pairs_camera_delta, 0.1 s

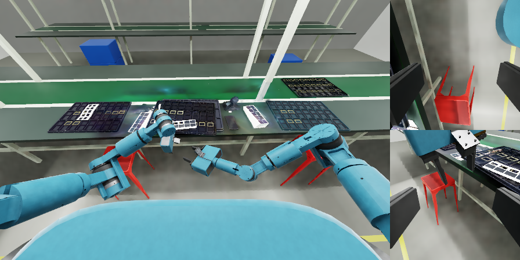R -27 126 709, -76 -14 63, 57 -61 55, 72. L -141 96 800, 0 52 85, -6 85 -52, 72. Base. Head 0 48. Camera 770, 0 -66 -75

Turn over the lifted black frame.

R: position x=+0 y=+0 z=+0 rotation rx=-0.1 ry=+0.1 rz=+0.0 | L: position x=+0 y=+0 z=+0 rotation rx=+0.0 ry=+0.0 rz=-0.1 | base forward=+10 left=+0 turn_left=+0.0 | head pan=+0.0 tilt=-0.1
